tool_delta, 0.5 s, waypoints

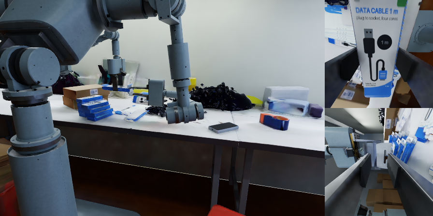R -160 207 1147, -96 -4 26, -3 100 2, 32. L -270 196 1178, 0 100 1, -26 1 -97, 62. Camera 382, 0 26 96, 100 0 0

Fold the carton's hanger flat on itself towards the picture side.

R499518509499500500502 L500499500500500500486
